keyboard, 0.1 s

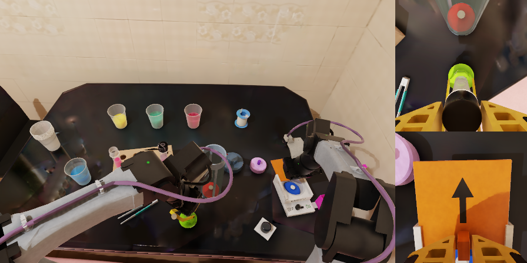R 310 722 425, -5 96 27, 99 0 17, 10. L -29 618 289, 20 94 29, 82 0 -58, 29. Camera 788, 0 77 64, 100 0 0

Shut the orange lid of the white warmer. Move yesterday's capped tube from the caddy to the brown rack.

R> d2 s9 x10 L> a1 r13 x29
